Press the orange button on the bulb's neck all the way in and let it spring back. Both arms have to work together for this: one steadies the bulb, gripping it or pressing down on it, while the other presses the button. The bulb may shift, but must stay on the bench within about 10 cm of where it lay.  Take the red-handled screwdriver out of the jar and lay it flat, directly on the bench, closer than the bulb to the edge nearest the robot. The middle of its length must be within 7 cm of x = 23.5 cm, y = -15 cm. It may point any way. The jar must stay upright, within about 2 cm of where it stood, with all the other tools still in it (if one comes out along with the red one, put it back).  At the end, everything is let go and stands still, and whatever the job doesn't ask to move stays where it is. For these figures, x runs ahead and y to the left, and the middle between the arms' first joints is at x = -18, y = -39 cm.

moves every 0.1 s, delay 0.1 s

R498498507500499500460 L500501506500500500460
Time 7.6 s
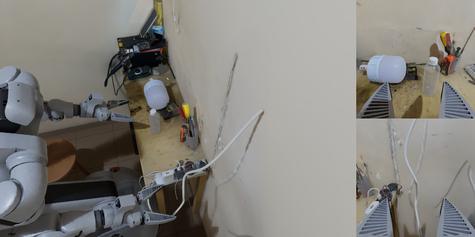C552 R490734329588535532535498407119e330685292 L441739449587541526530495405119e289682397

R497496514500498500460 L501502512500501501460
R492491529500495501460 L502505519500502501460
R489487542499493501460 L503504524500502501460
R487484554499492501460 L504506534499502502460
R486483560500491501460 L505507542499503502460
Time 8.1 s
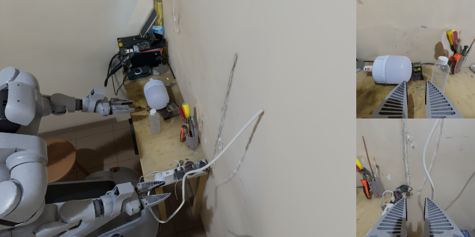C552 R486731344585536539542498409034e331687289 L440741459587543524529496404035e291688401

R487484562500490500474 L507507546500503502473
R489485562499490500493 L507507547500503502492
R490487562499490500500 L508507547500503502500e515522545
R493486562500491499500 L508507548500504502500e515517548
R494488563500492498500 L507508548500504503500
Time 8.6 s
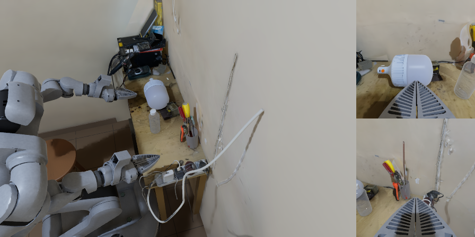C552 R478725376576539552557500418000e343703287 L442745483586547521525497403000e298701417

R496491563499492498500 L506508548500504503500
R497493563499492499500e539537549 L506507548500504503500
R497492562500492499500e531526553 L506507548500503503500
R494494565501492500500 L505505540500502502500
R494495565500492500500 L504503532500502501500
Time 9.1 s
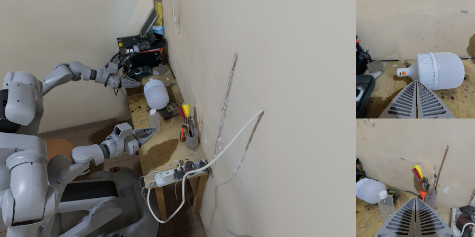C552 R474723408567540563569499427000e362722306 L444749507584552516519498402000e306703438

R493495565500492500500 L504501523
R493495565500492500500e518500547 L503500518501502501500
R492497567500492501500e512494546 L502500510
R492498566501493501500 L501499504
R494499566501494500500
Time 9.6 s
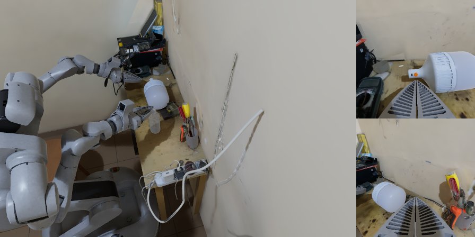C552 R470724440557542571578500438000e372724328 L445751516583554514517499402000e310702446

R494501568501495500500
R497504566501496500500
R496505566501496500500
R498507565501497500500
R498508566501498500500e550499527
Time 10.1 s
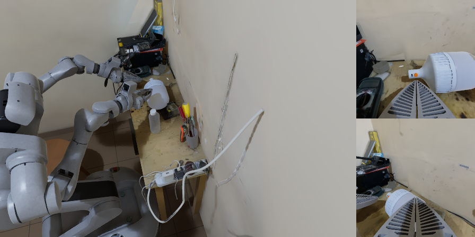C552 R466728474550542576583501445000e378717345 L445750516583553514517499401000e310702446

R504507558500499498500
R508506553500499497500
R506502538
R507498524
R504496512e519497506
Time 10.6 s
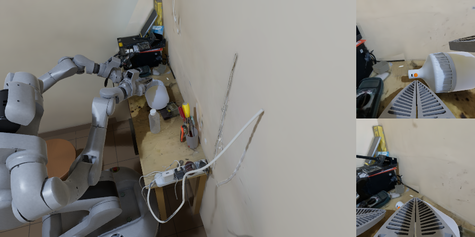C552 R465734498548542577585502447000e399716355 L445750516583553514517499401000e310702446

R503495505e511499502
R502497501
hold
hold
hold
hold
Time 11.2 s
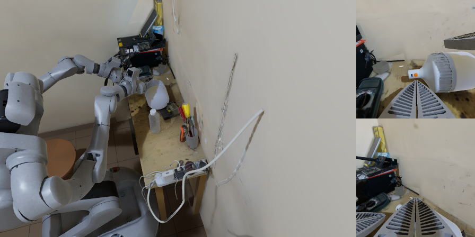C552 R466733500548541577584501446000e403715356 L445750516583553514517499401000e310702446

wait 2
R502505502
R503509504
R503516505
R504521506e517502498
R502519503e518504496 L507502502
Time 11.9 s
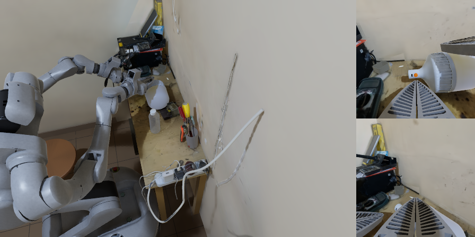C552 R466738502548541577585502447000e404715356 L445750516583553514517499401000e310702447

R507512498 L514504504499499501500
R501509499 L521506507
R498510499 L525508508500498502500
R498510498e510502497 L522508508
R498510498e513502497 L518506507
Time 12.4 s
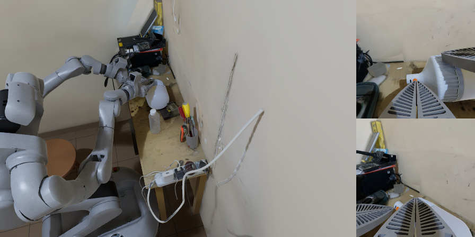C552 R467741503549540578584502446000e408717354 L454753517582555514518499402000e316705451

R502509497 L512506506
R502509497 L508505504
R499510497 L505503503
R498510497e510500498 L503503502
R498509497e512500498 L502503502
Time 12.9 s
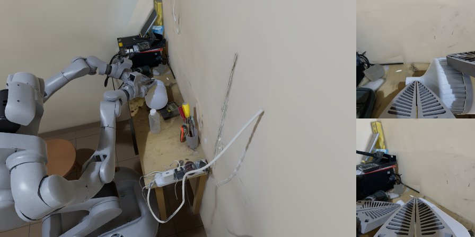C552 R467741503549539578584502446000e412717354 L459755519582555515518499402000e320706454

R501509497 L502503501
R501509497 L501502501
R499509498 L500501502
R499509498
R498509498
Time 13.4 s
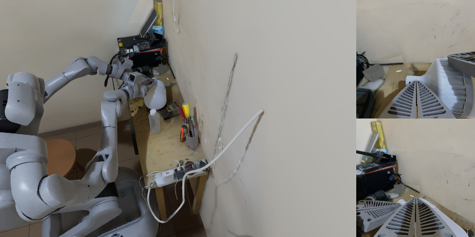C552 R467741503549539578584502446000e415717353 L460756519582555515518499402000e321706454

R498509498
R498509498
R498509498
R498509498
R498509498
R498509498
R498509497
R498509497
R498509498
R498510498 L500501500
R498511498
R498511497 L501501500
R497512497e508500498 L502501499
R497512497497499500500e510500498 L502501499
R500511497497499500500 L502501499
R501511496 L502500499
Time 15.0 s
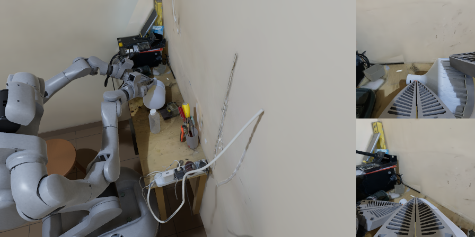C552 R467741503549539578584502447000e417717353 L460757520582555515519499402000e322706455

R499512497
R499512497
R498511497
R498511497
R498512497
R498512497
R498511497
R498511497
R498512497
R498512497
R498511497
R498511497
R498512497 L494496498
R498512497 L488492497
R498511497 L483492496
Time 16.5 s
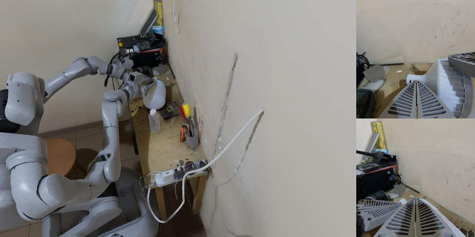C552 R468741503549539578584501446000e417717353 L459755519582555515519500402000e321706454

R498511497 L482493494
R498512497 L489497495
R498512497 L495501497
R498511497 L498502499
R498511497 L499502499
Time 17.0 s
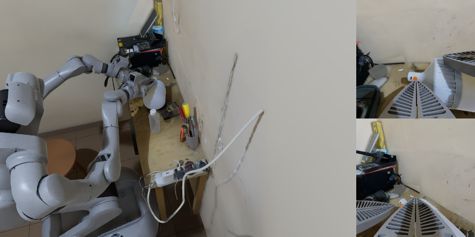C552 R468741503549539578584501446000e417717353 L455752518582555515519500402000e316705452

R498512497
R498512497
R498511497
R498511497
R498512497
R498512497
R498511497
R498511497
R498512497
R497505496 L496498500
R497498495 L494495499
R498483493 L488488496
R498468493 L483484493
R498467482 L483481486499500500500
R498473470 L485479480498499499500
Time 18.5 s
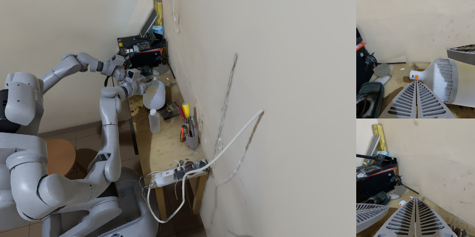C552 R466733500548541577585501447000e418717352 L449747517582555516519499402000e313703449

R499484453 L495478472497499498500
R499488442 L504479467497498497500
R501492436 L511476463496497497500
R503494435e478521466 L513474462496497496500
R505496435499499500500e477519465 L515473462497497495500
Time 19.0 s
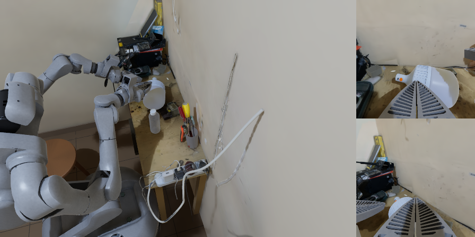C552 R467722475549540578585501447000e418725339 L448737501583553515523492403000e311707440

R503501436499497501500 L515473463497497495500
R508503436499497501500 L516474461496497495500e517521486
R512504436499497500500 L517475461496497495500e522522486
R513506437499497499500 L518478462496497496500
R514508437499497499500 L520478461496496495500
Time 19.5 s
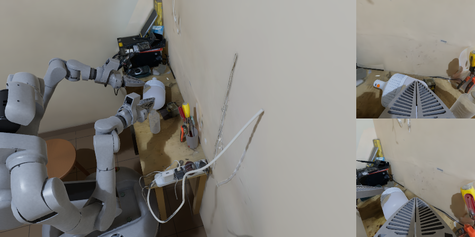C552 R473719444546539580586502450000e415731318 L455726482586548516527483405000e318717432

R514510437499496500500 L522480462496496495500
R515509438499496500500 L522483462496496495500e516512490
R514509438498496500500e508475407 L523487464496496495500e515510488
R512510439499496500500e495464404 L524487464496496494500
R513511439499496499500 L525491465495496495500
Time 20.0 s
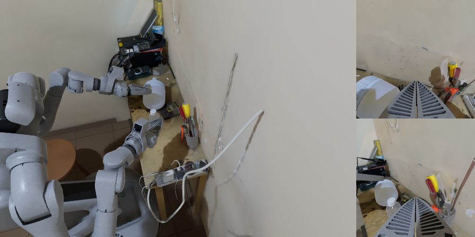C552 R482719413541538583589501455000e418727282 L467720461588543517531473409000e328725425

R509516439498496501500 L526494466495495495500
R506518444498496502500 L527495468495495494500e500499504
R505517450498497503500 L526498468495495494500e500499509
R503514464499498503500 L525504470496495496500
R502511476 L526502470496496496500
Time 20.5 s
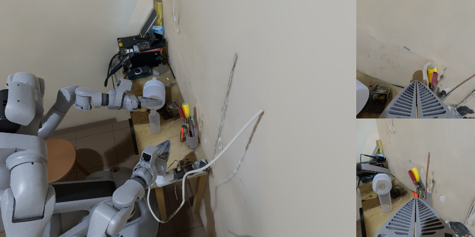C552 R489720386537537585592500460000e404710254 L480719441591537519534462414000e333728421

R501506488 L523500477496496496500
R500504495 L520498482497496496500
R500502498 L513498489498497497500
R500502499 L508498495e508503487
R500502499 L504498500e505502488
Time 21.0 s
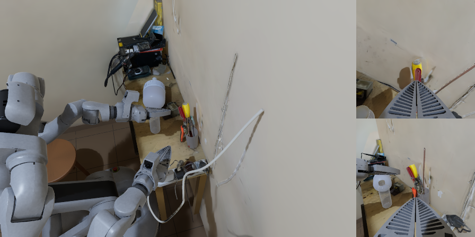C552 R490722382536538585592501461000e400708252 L489720429591534522536456418000e339730418

R500502499 L502499499
hold
hold
hold
hold
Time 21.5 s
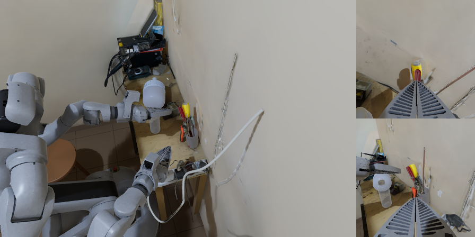C552 R490722382536538585592501460000e400708252 L490720429591534522536455418000e341731416

L506501501500500500540
L511503502500500500540
L519505504500500499528
L524506506501499498506
L525504509
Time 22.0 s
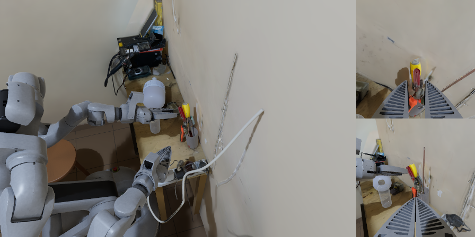C552 R490723382536538585592501460000e400708252 L495722430591534522536456418038e344732416

L523503506e518504497
L518501506e514503496
L513501506
L507500505
L503498502
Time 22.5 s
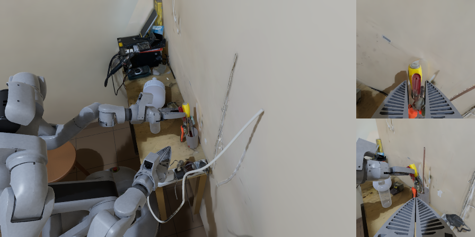C552 R490723382536538585592501460000e400708252 L504725432592533523536456418039e351733416

L501498501
L501498501
L501498501
L501498501
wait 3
L500500501500500499461
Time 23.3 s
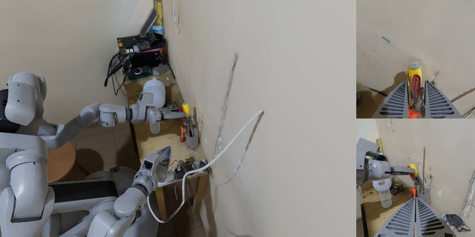C552 R490723382536538585592501460000e400708252 L504725432592532523536456418039e352733416

L500500501500500499461
L499501500500500500480
L499501500500500500483
L499501500500500500483
L499501500500500500483
L497493503
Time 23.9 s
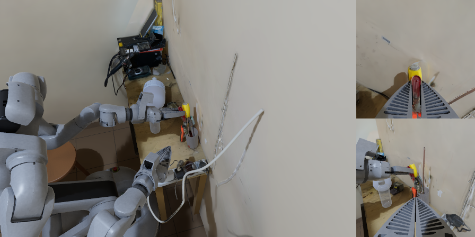C552 R490723382536538585592501460000e400708252 L504724432592532523536455418017e352733416

L495486506
L491471511500502499490
L488459515501505498490
L486452516504510495490
L486450514506515493490
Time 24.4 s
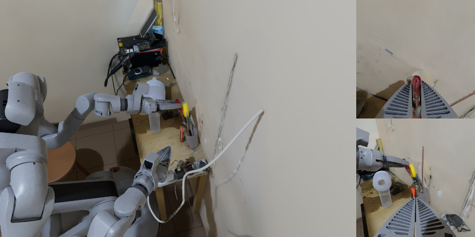C552 R490723382536538585592501460000e400708252 L500713438593530519531456416017e353733418

L487451511507518492490
L487451511507519492490
L487452511507518493490e501486559
L488452512507518493490e491477569
L492464512506513495490
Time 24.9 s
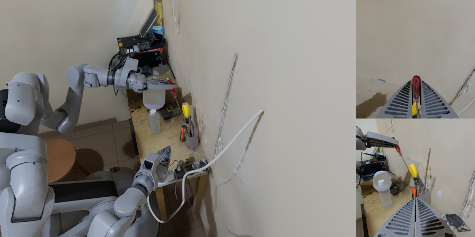C552 R490723382536538585592501460000e400708252 L493691445598518491499462407017e354730436

L495474509504509496490
L497487502502505498490e488486521
L499496501e488491512
hold
hold
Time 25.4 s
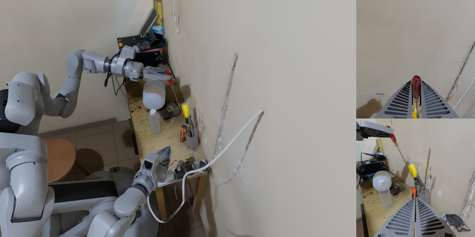C552 R490723382536538585592501460000e400708252 L491682449597514481487467406017e349723451

L501498499
L501498499
hold
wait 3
L495503501497498502490
L489506502494497504490
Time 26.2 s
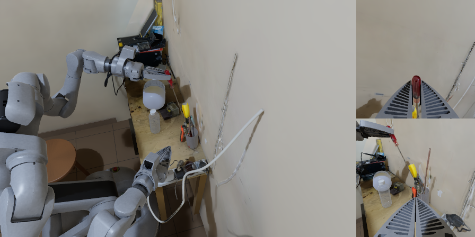C552 R490723382536538585592501460000e400708252 L490682448597514481487466407017e348722451

L477515505487493509490e467487506
L467524507482490513490e444474510
L457534511477487517490
L453537508475487519490
L453537508474487519490e438456500
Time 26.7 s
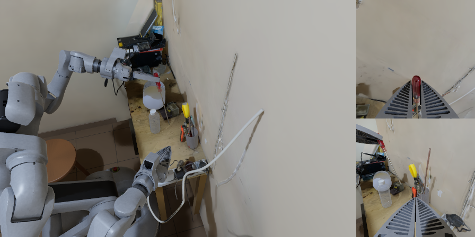C552 R490723382536538585592501460000e400708252 L475690451595528489509439421017e331714453

L453537508475487519490e441452498
L455544508475487520490
L458546510474487519490
L463549516474487518490e465450500
L466557521474486519490e474450506
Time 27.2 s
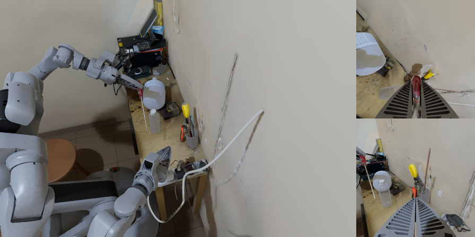C552 R490723382536538585592501460000e400708252 L454708456584553491546420461017e308694452

L473560523476487518490
L480560526478489516490
L484560528479489515490e509471524
L487559529480489514490e514468529
L489559525483491512490
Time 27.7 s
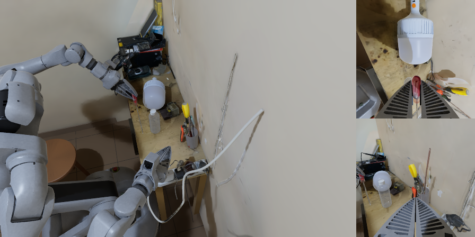C552 R490723382536538585592501460000e400708252 L443737467569570481572431506017e305679459

L492555522486493510490
L498546516492496506490e519504515
L504539511497498502490
L505532506
L505525504
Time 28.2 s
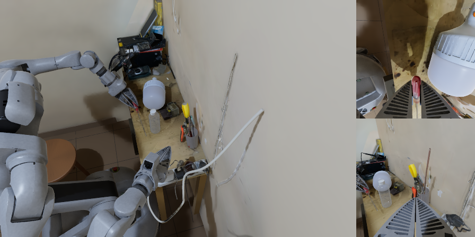C552 R490723382536538585592501460000e400708252 L440763475561575474579444525017e314676467

L504516502e508496507
L503510501e506494506
L500506499
hold
hold
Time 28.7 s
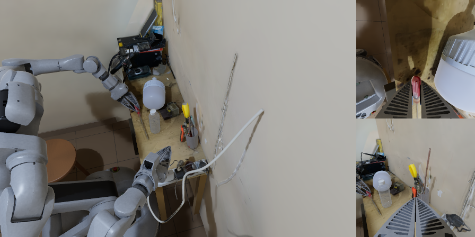C552 R490723382536538585592501460000e400708252 L441770475561575474579444525017e317676470

hold
L501499500500501500519
L501499500500501500519
L501499500500500500518
L498502498500500501506
